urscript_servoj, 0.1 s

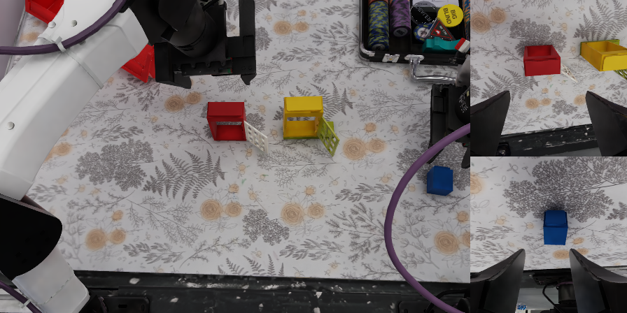R joints 1 95 69 -64 -2 10, 256 -292 77, 1 2 -100, -16 -99 -3, 50. L joints -33 108 111 -70 -5 -31, 345 76 195, 38 -14 -92, -4 -99 13, 90. Camera 7 -2 705, 37 8 -92, 2 -100 -8
servoj([0.0134, 1.6569, 1.2070, -1.1170, -0.0308, 0.1710]) # right
rq_move(115) # right
servoj([-0.5725, 1.8929, 1.9458, -1.2201, -0.0886, -0.5480]) # left
rq_move(2) # left

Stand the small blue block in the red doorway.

servoj([-0.0045, 1.6679, 1.1751, -1.1180, -0.0307, 0.1554]) # right
rq_move(116) # right
servoj([-0.5820, 1.8624, 1.9499, -1.2114, -0.0875, -0.5495]) # left
rq_move(1) # left
